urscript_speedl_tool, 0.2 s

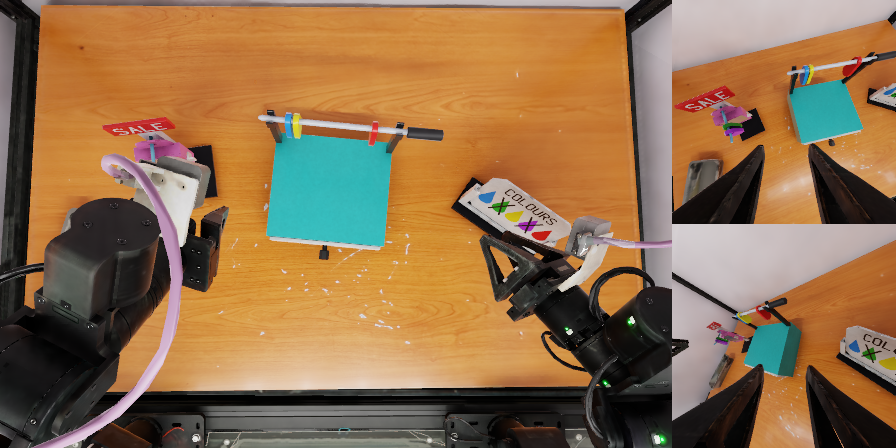R 218 528 19, -48 49 73, 80 59 12, 40. L -148 485 55, 20 78 59, 96 -3 -29, 43. Camera 755, 2 100 8, 100 -2 0

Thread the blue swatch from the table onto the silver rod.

speedl(in_tool([-0.001, -0.002, -0.002, -0.01, -0.01, -0.01]), a=5) # right
rq_move(139) # right
speedl(in_tool([0.004, 0.001, 0.003, -0.02, 0.01, 0.00]), a=5) # left
rq_move(128) # left
